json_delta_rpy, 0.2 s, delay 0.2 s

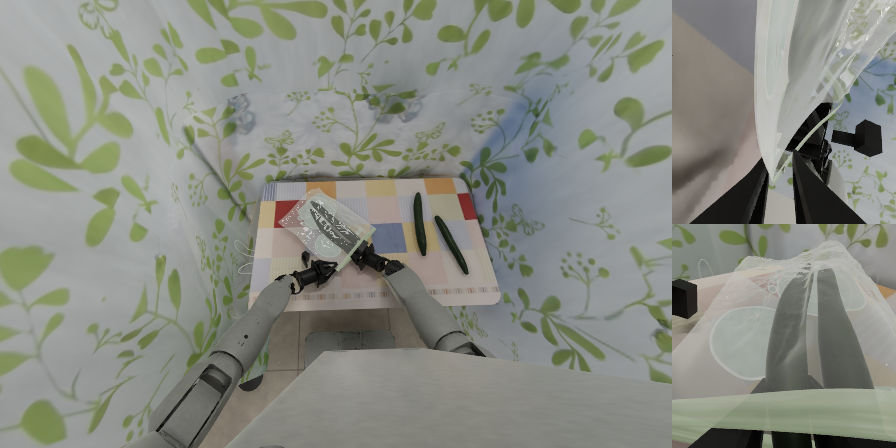R 491 5 32, 57 76 -30, 80 -60 1, 33. L 412 67 45, 39 -88 -27, 34 -13 93, 19. Base. Camera 161 58 961, 43 0 -90, -3 -100 -1

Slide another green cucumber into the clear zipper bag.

{"right": {"position": {"x": 0.0, "y": 1.8, "z": -0.3}, "rotation": {"roll": 0.1, "pitch": 0.1, "yaw": 0.3}, "grip": 0.53}, "left": {"grip": 0.00}}
